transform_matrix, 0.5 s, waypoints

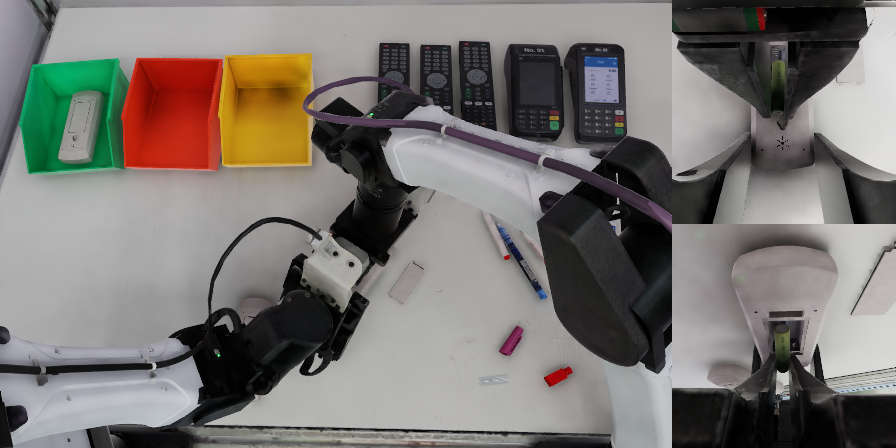R 234 15 36, -20 13 -97, -57 -82 1, 9. L 202 33 19, 68 -47 -57, -57 -82 -1, 49. Camera 1 3 703, 42 4 -91, 2 -100 -4
right matrix: 0.795 -0.573 -0.197 0.234 -0.559 -0.819 0.125 0.015 -0.233 0.011 -0.972 0.036; gripper: 0.009
left matrix: 0.459 -0.574 0.678 0.202 -0.332 -0.819 -0.469 0.033 0.825 -0.010 -0.566 0.019; gripper: 0.049

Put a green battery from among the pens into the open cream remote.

right matrix: 0.806 -0.567 -0.171 0.243 -0.553 -0.824 0.123 0.011 -0.211 -0.005 -0.977 0.033; gripper: 0.002
left matrix: 0.459 -0.574 0.678 0.202 -0.330 -0.819 -0.469 0.034 0.825 -0.009 -0.565 0.019; gripper: 0.030
